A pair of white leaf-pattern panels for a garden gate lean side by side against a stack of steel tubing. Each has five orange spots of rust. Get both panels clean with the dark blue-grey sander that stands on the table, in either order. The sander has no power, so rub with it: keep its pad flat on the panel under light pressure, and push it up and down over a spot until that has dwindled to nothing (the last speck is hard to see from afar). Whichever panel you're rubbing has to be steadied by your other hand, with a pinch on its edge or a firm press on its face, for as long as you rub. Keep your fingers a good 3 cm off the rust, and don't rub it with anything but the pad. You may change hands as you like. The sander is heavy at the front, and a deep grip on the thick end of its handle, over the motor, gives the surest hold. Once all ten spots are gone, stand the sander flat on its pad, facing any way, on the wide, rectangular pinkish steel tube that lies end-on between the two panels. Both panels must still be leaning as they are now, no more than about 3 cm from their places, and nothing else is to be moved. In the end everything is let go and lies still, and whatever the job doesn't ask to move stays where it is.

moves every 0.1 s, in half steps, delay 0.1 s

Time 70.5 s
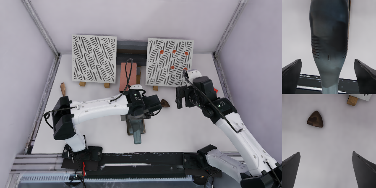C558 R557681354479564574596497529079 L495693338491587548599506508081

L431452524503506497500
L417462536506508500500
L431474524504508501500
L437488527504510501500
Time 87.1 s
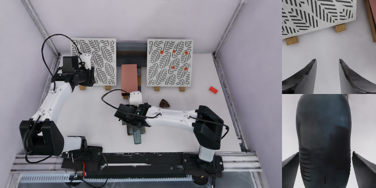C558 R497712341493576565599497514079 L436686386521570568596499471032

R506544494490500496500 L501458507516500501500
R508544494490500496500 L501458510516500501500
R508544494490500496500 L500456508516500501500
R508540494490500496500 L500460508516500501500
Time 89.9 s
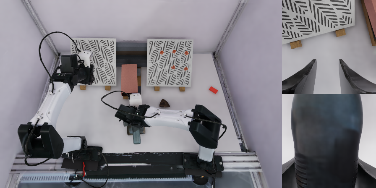C558 R497717340493579561599497515066 L436681387520566572596502471032

R500416511510504499490
R502388516516502501490 L530498498499502499500
R497358523520502506490 L558496498497502494500
R490360530524502510490 L555496498
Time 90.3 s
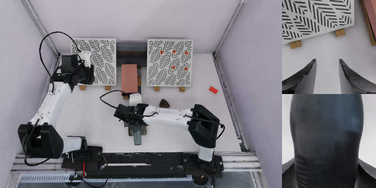C558 R499716338499582557599492514066 L438681387521567572595502470032

R480338537530502515490 L559494500496498493500
R473352541533502521490 L530496504496494496500
R476364538531502520490 L516498504497492497500
R480376540531502520490 L509500503497494497500
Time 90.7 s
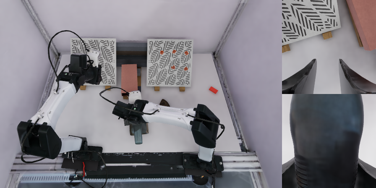C558 R500709338501583556598490514066 L447680386525567570594500467032

R490356535531502520490 L531500503494494494492
R489358537531502520490 L531500503496496496492
R483358537533502521490 L527500501496496496494
R487340535533502524490 L534502503493496496500
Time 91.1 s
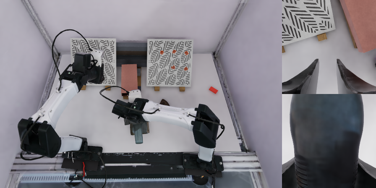C558 R500707337502583555598488514066 L451680387526567570594498466025

R489348534533502521490 L524500504496494496500
R492356534533502521490 L520502503494496497500
R497340531531504522490 L535504501493496496500
R499350533533504521490 L527502501494494497500
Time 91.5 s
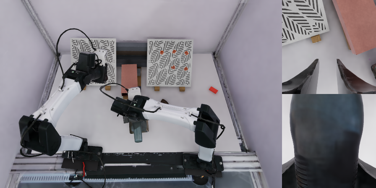C558 R500702338502583555598488514066 L455679387527567569594496467025

R499354533533504521490 L523502500494496497500
R495366534533504524490 L508504497496494499500
R509350528531504522490 L528506508494494497495
R509350528531504522490 L526504508494496497495
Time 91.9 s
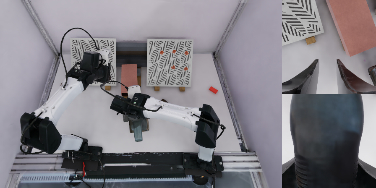C558 R500698337502583555598488514066 L459679387528567568594495466025

R504354530533504524490 L523506508494496497500
R511340528531504525490 L533506513494496494500
R513348527530506524490 L527502510496496496500
R513352527530506524490 L521502510
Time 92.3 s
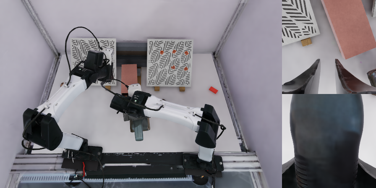C558 R501694337503584555598487514066 L463680389529569567594493466020

R520340525530506524490 L535504513496496496500
R521354524528506522490 L527500513497496497500
R519362524528506522490 L524500510
R517374525530504524490 L511502506
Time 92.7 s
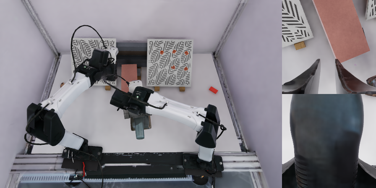C558 R502688337503584554598487514066 L468680390530569566594492466020

R537374537528506522490 L528504520497496494500
R560362548530508521490 L554508534496496493500
R557362548531506522490 L551508531496498493500
R547360541534504522490 L531508520496496496500
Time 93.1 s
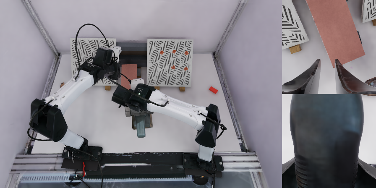C558 R505686339505585553598487512066 L473681393532570564593490465020

R531364525534500525490 L507500507500494497500
R543358528534500525490 L527496518499496496500
R536364527534500525490 L524498518
R533368527533500524490 L523500517
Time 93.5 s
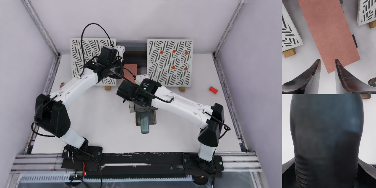C558 R509684341506585553599487510066 L477682395533570564593488465020

R553376544537502522490 L533510521496498496492
R568384559537502522490 L550512532494498494492
R584388574540504522490 L571514545493498493494
R570390563538504521490 L554516531494498494500
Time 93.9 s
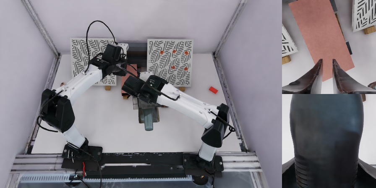C558 R514682345505585552599488509066 L483683399534570563593486465012

R544392549540500520490 L533510518494498494500
R534398551541498521490 L533506521496496493500
R543404559541498521490 L553504535494498492500
R563404576543500522490 L571516545491498492500
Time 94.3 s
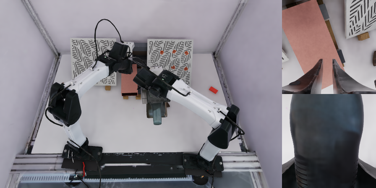C558 R523681350506585553599488508066 L489684404536570562592484465012

R558396572544504521490 L558524529491500494500
R560392576547502521490 L557526522489500494495
R553390575548500520490 L558520524489500494495
R554394582548498522490 L572514538489502492500
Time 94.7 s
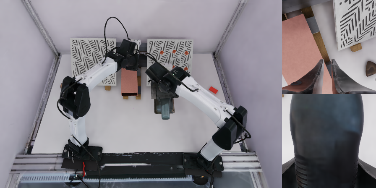C558 R534683357508585552599488504066 L499686410538570560591481465007

R541392575548498520490 L557520522489502494500
R547392580550500518490 L555530515484502496495
R547388580552498518490 L555532515484502496496
R549388585554498519490 L567524526484502493500
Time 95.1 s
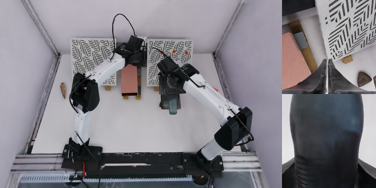C558 R542684363509585552599488502066 L507687416541569559590478464000

R540386579554498519490 L554528517486502494500
R536380578555498515490 L530530498484500499500
R524376572558496515490 L507526484484500502500
R517376571557496517490 L500512483490500501500
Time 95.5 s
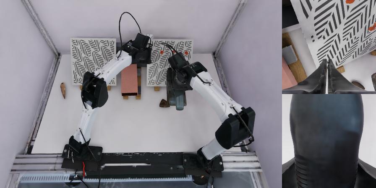C558 R552687370508586551600490500066 L516690422544569557589474463000

R513378569555496515490 L501506487492500500500
R512376565557498514490 L500510489492500500500
R510376564558498512490 L500510489492500500500
R507376564557498511490 L501510490494500500500
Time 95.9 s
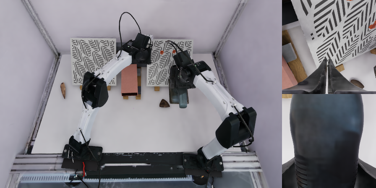C558 R556687373507585552600492501066 L516690421544570556589473464000

R503376562555498512490 L501508493
R505376564555500512490 L501506496
R506376565555500512490 L500506497
R502374564557500511490 L501506499
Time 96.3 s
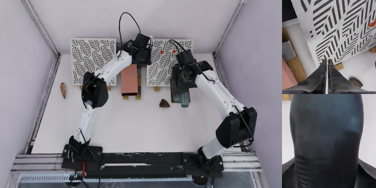C558 R558687374506585552600492501066 L516690421544571555589472465000

R496374561557500511490 L500506500
R492376559557498511490 L500506500
R489376559557498511490 L500506500
R490376558557498511490 L500504500
